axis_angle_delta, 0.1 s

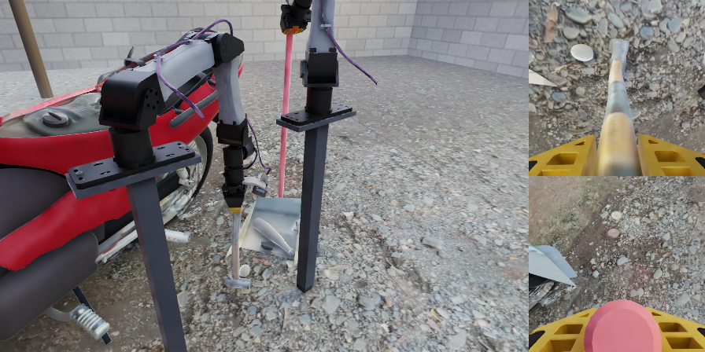R 379 -475 779, 70 -26 -67, -35 -94 -1, 23. L 163 -78 306, -16 7 -99, -75 65 16, 22. Camera -531 367 853, 69 -55 -47, -62 -78 0

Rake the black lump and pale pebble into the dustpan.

right position: 0.0 0.0 0.0; gripper: 0.0
left position: 0.1 -0.5 1.6; rotation: 0.05 0.64 -0.77 0.4; gripper: 0.0
